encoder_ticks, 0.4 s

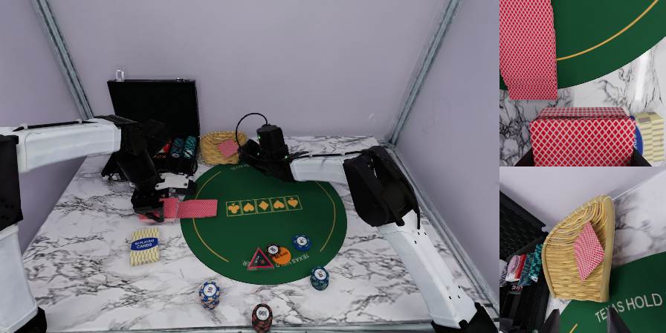R joints 37 146 112 10 3 49, 565 7 76, 77 50 -40, 11 -72 -68, 35. L joints -25 108 83 -62 10 61, 316 219 79, 0 -17 -98, -100 -6 1, 62. Camera -160 -6 637, 76 0 -65, 0 -100 1
2466,3709,3317,2166,2087,2611,35,1758,3273,2996,1339,2161,2744,62

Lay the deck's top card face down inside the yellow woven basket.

2465,3708,3321,2162,2083,2608,36,1772,3147,2801,1410,2162,2731,57
